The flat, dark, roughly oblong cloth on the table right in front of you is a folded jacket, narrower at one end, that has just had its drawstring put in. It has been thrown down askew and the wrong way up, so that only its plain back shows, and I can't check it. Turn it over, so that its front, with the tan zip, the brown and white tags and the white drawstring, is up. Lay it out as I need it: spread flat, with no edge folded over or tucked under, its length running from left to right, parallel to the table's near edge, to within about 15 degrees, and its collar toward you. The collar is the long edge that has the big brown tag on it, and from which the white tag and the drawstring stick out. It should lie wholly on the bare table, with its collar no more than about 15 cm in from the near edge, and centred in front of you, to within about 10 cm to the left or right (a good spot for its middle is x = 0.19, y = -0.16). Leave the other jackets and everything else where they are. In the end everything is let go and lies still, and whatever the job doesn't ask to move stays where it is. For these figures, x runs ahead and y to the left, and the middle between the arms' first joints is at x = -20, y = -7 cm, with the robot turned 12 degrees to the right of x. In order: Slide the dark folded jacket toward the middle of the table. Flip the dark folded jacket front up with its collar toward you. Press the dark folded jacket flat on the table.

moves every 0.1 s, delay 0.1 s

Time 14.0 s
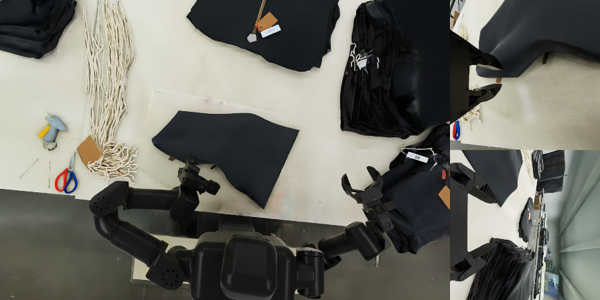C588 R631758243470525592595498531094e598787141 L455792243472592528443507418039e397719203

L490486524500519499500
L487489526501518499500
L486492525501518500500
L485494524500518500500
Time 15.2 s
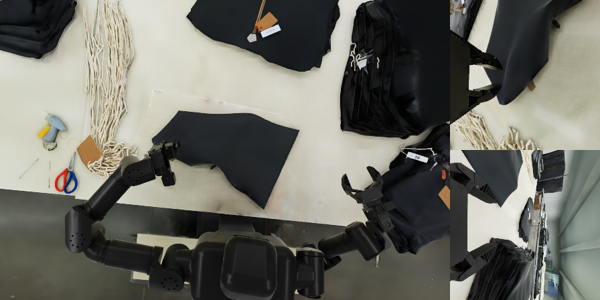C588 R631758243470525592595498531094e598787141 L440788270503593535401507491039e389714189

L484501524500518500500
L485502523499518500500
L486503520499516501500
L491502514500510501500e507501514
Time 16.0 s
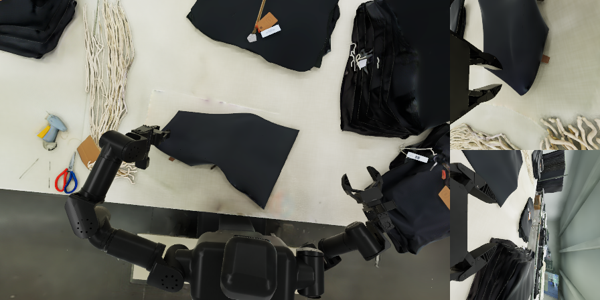C588 R631758243470525592595498531094e598787141 L432791282517594529406507533039e395711200

L498503505499513500500
L498502504499512500500
L498503503499515500500
L498503503499518500500
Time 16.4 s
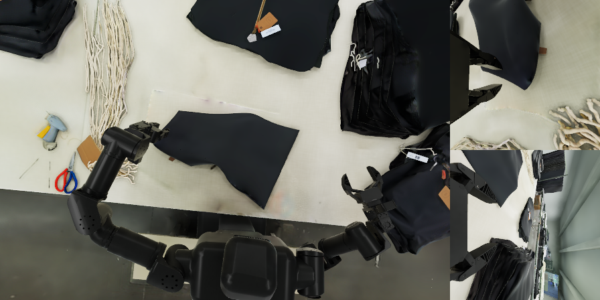C588 R631758243470525592595498531094e598787141 L430792284523594524414508551039e397710203

L500503503499519500500
L500502502499520500500
L500502500500512501500
L500501500500503501500
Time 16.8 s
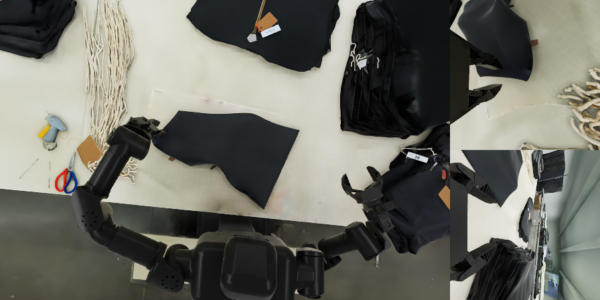C588 R631758243470525592595498531094e598787141 L430793285528595517429508570039e398709204

hold
hold
hold
hold
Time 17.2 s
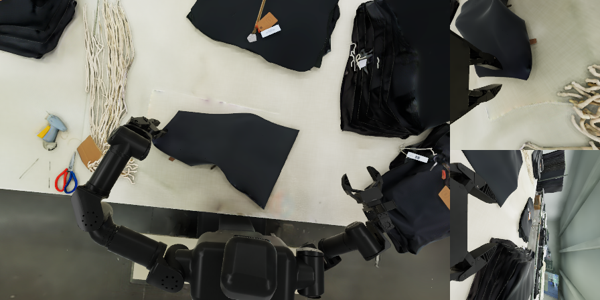C588 R631758243470525592595498531094e598787141 L430793285528595517429508570039e398709204

L501501500
L501504500
L501505500500499499500
L501507500
L500507501
L499507500
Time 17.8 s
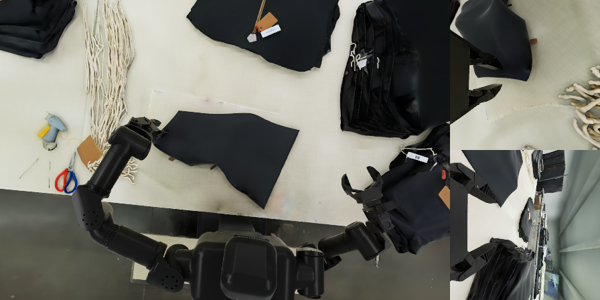C588 R631758243470525592595498531094e598787141 L431796285528594517429509569039e398710205

L500506500
L500507500
L499507500
L499507500
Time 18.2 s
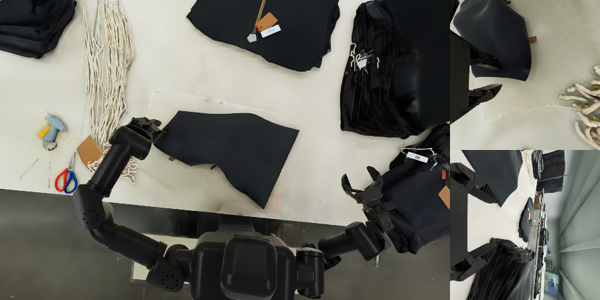C588 R631758243470525592595498531094e598787141 L431798285529594517429509569039e398711205

L500507500
L500508500
L500507500
L500507499
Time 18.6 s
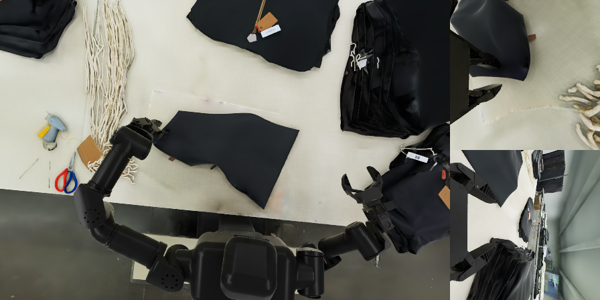C588 R631758243470525592595498531094e598787141 L431800286529594517429509569040e398712205

L500508499
L500500500
L500500500
hold
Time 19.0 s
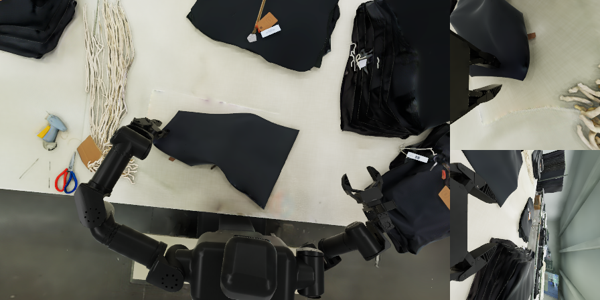C588 R631758243470525592595498531094e598787141 L431800286528594517428509569041e398712205

hold
L500501500500500500460
L500501500500500500460
L498502501501500501469
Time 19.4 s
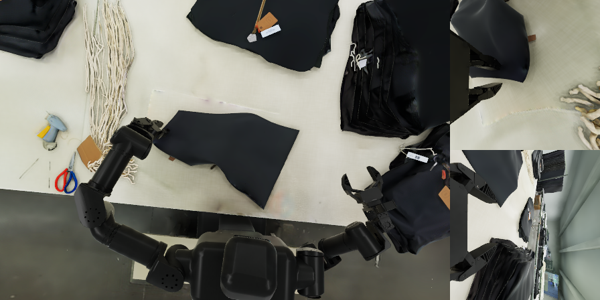C588 R631758243470525592595498531094e598787141 L431799286530594517429510569015e398712205

L497505498500500501486
L499505497499500500491
L499505497499500500492
L499504497499500500491
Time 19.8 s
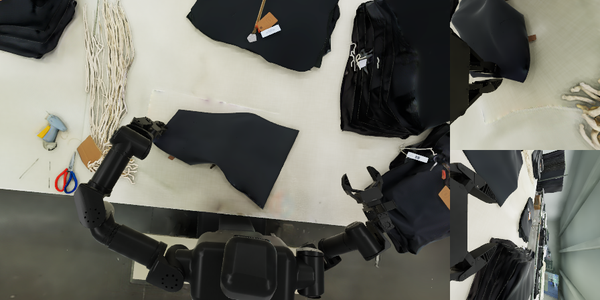C588 R631758243470525592595498531094e598787141 L431799287529594518429509569010e398712205

L499504497
L499504497
L499504497
L499504497
L499504497
L499504497
L499504497
L499504497
L498501489499496502492
L498497482498493503491
L498491472496489502492
L498485469496486503491
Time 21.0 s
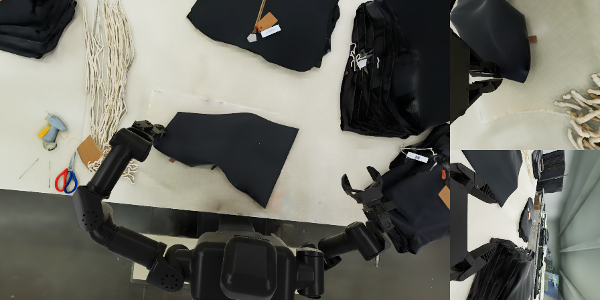C588 R631758243470525592595498531094e598787141 L430798280524595518422509562010e396711202

L499488482498491502492
L500484482498490501492
L499480471496484502492
L499473469494482501492
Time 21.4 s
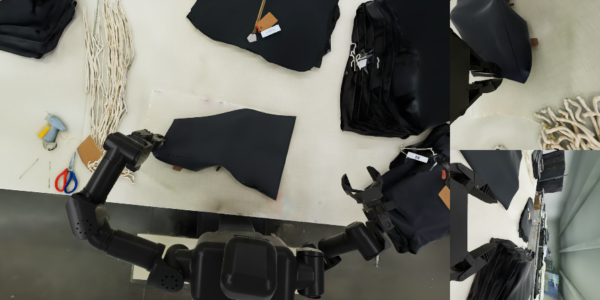C588 R631758243470525592595498531094e598787141 L431792268518597516411509545010e394711198

L498472472493483499492
L497473477493482498492
L497474479493482497492
L498472480493482496492
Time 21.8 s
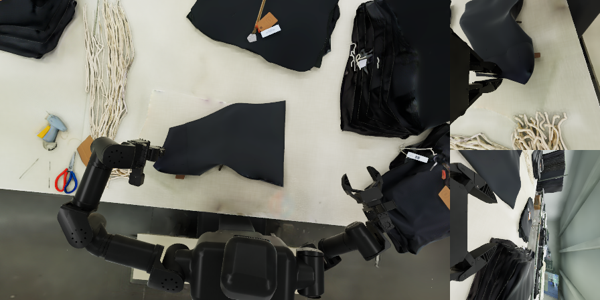C588 R631758243470525592595498531094e598787141 L432781256518598509403516521010e391710192

L498470481493482495492
L499466482494483494492
L501462481494483492492
L501458484495483491492
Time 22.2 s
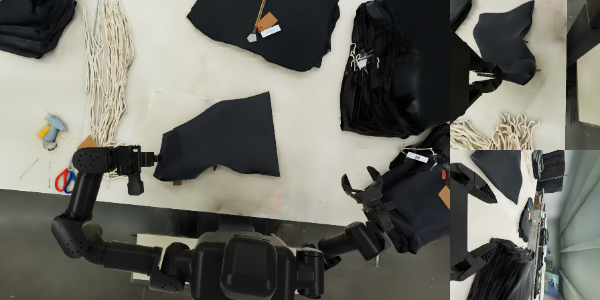C588 R631758243470525592595498531094e598787141 L432767248526597504404526494010e387712183

L501456486496484491492
L502453490497484490492
L502451492498484489492
L501447494500485488492
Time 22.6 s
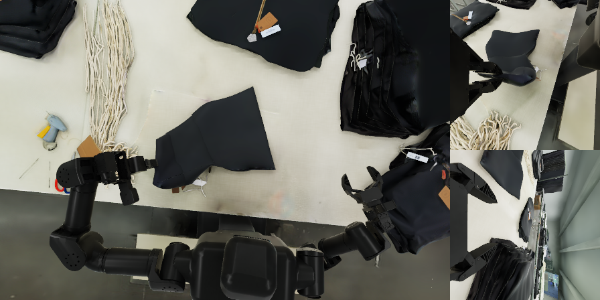C588 R631758243470525592595498531094e598787141 L433746242540591506414540467010e385718173

L501443494502487487492
L500440495503488485492
L500440496504489484492
L499464498503494491492e499498492
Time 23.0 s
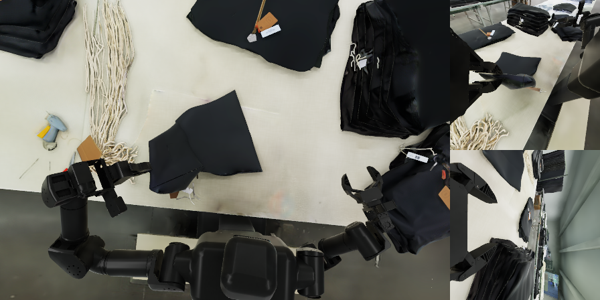C588 R631758243470525592595498531094e598787141 L434724240556581516430556456010e384721169

L499487499502498497492e499495495
hold
hold
hold
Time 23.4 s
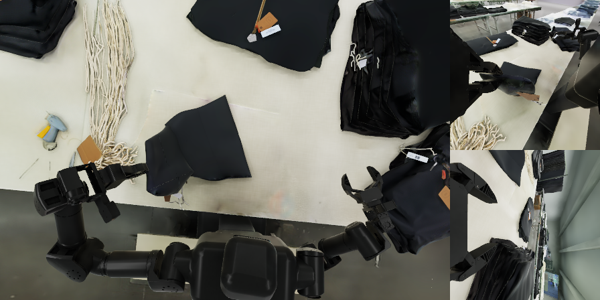C588 R631758243470525592595498531094e598787141 L433723240557581517431557455010e384720168

hold
L500482499501497495492
L499465499502494491492
L498449500504492488492
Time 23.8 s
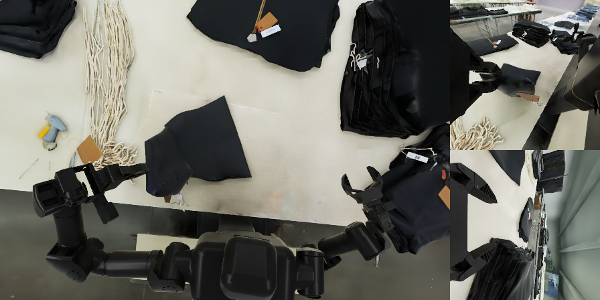C588 R631758243470525592595498531094e598787141 L434716240561577520437562453010e384720168

L497441501504492487492
L496437502504493488492
L496438503504494489492
L496438505504495490492
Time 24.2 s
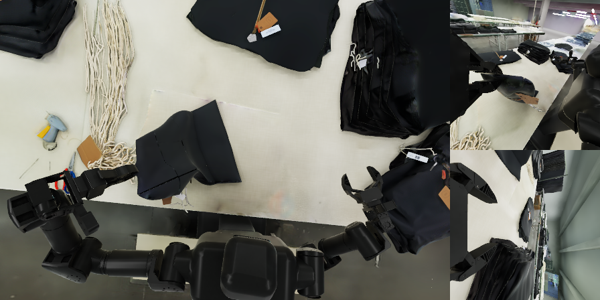C588 R631758243470525592595498531094e598787141 L433693241571564529454573450010e384715170

L496437506504497491492
L497437507505499491492
L497438508505500490492
L502440512504502489492
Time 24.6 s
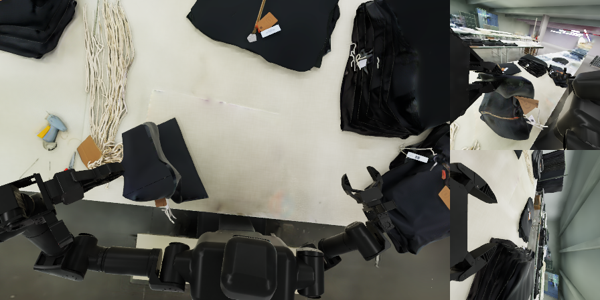C588 R631758243470525592595498531094e598787141 L432669243578553534465581454010e387705177

L507441514504505488492
L519468516502509493492e514482531
L528495517501511497492e512495530
L528509516499511499492
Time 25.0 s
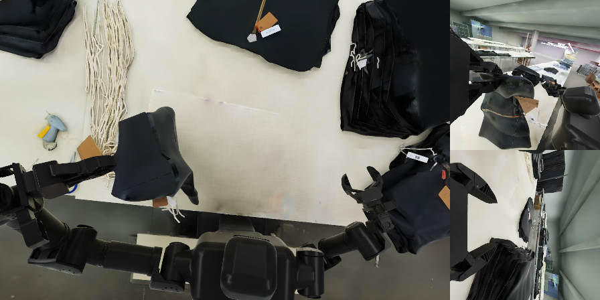C588 R631758243470525592595498531094e598787141 L439655249586544526468586461010e391697186

L526514511499509500492
L526520509500508501492
L527526508499508502492
L527529508498507502492
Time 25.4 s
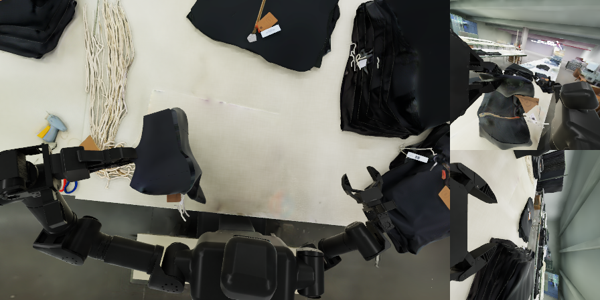C588 R631758243470525592595498531094e598787141 L450663253589544514462586465010e393698192

L527527505499507501492
L526527504499506502492
L526527503499505502492
L526528502499505502492
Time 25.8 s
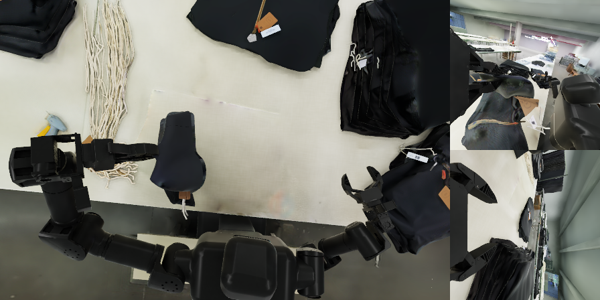C588 R631758243470525592595498531094e598787141 L460672254588546508458585468010e393700194

L526528502499505502492
L525528501499505502492
L526528500499505503492
L525529500499505503492
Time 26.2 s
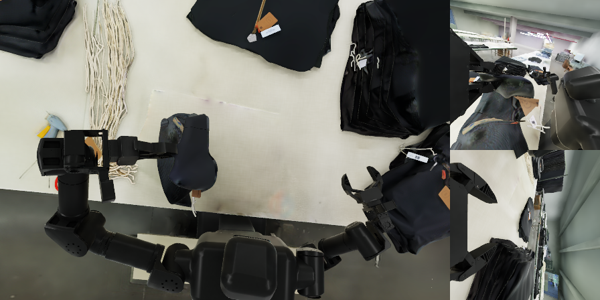C588 R631758243470525592595498531094e598787141 L470682254587549501454584470010e394702195

L526528499499505502492
L526529500499505502492
L526528500499506503492
L526528501499506503492
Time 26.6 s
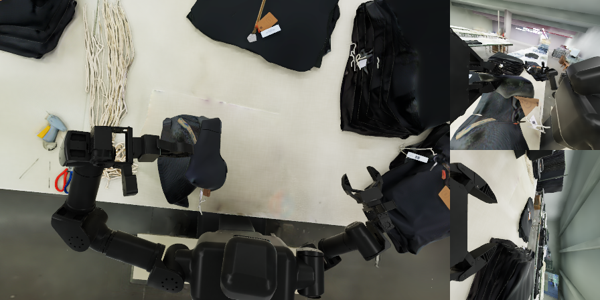C588 R631758243470525592595498531094e598787141 L480693254585552495449582474010e396704199

L526527501500507503492
L525528501500507503492
L526527502500506503492e512509519
L526527503499506503492e514510520
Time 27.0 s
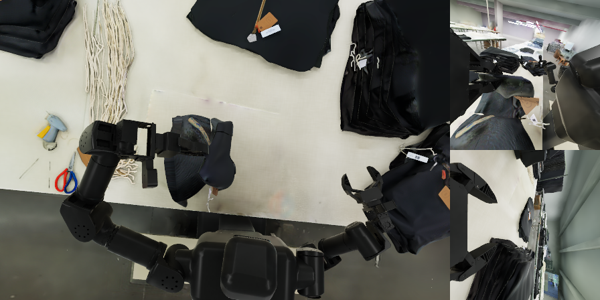C588 R631758243470525592595498531094e598787141 L491705255582556487442579480010e401705207

L527525502499506502492
L526526503500506503492
L525526502500505504492
L526526502500505503492
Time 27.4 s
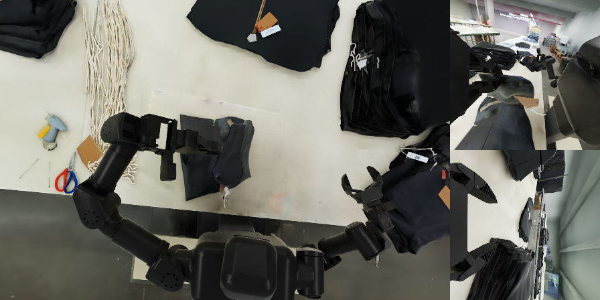C588 R631758243470525592595498531094e598787141 L500714256578559481438577484010e406707213

L526526501500504503492
L526527501500504504492
L526526500501504504492
L527526499501503504492
